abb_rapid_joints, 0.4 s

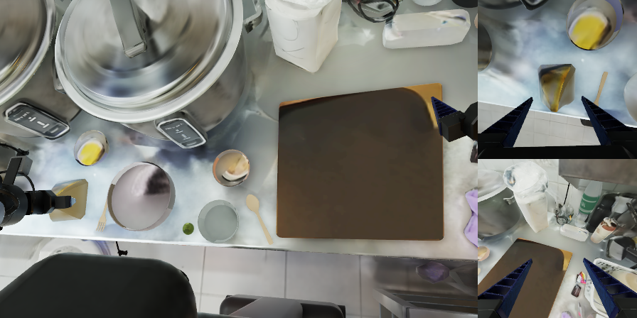R joints 4 -72 -34 -108 -93 64 -108, 441 -414 267, 75 31 -58, 39 -92 1, 103. L joints 18 64 25 -121 58 87 73, 264 488 73, 25 15 -96, 10 -99 -13, 103. Camera 158 -197 851, 26 24 -93, 6 -97 -23
T_ROB_R: MoveAbsJ [3.7,-71.7,-34.2,-107.8,-92.9,63.6,-107.7], vmax, fine, tool0;
T_ROB_R: g_MoveTo 103.4;
T_ROB_L: MoveAbsJ [18.0,64.2,24.8,-121.1,58.4,87.4,72.5], vmax, fine, tool0;
T_ROB_L: g_MoveTo 103.4;

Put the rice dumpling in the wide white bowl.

T_ROB_L: MoveAbsJ [16.0,63.8,20.8,-117.7,56.7,85.1,74.0], vmax, fine, tool0;
